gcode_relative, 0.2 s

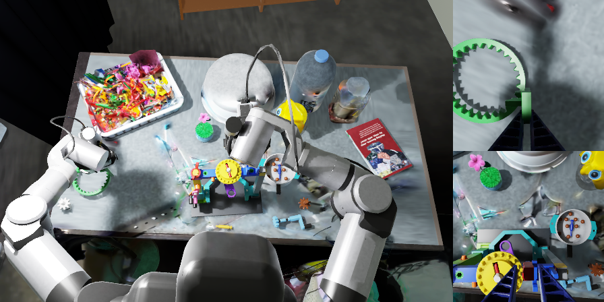R 478 -62 376, 41 4 -91, 13 -99 1, 24. L 478 426 139, 27 13 -96, 45 -89 1, 9. Camera 39 -12 1326, 40 0 -91, 5 -100 2

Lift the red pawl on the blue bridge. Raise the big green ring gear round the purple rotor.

T1 G91 G1 X-1.3 Y-0.7 Z4.5 A0.0 B0.0 C0.0 S24.3
T2 G91 G1 X0.0 Y0.0 Z0.0 A0.0 B0.0 C0.0 S0.0
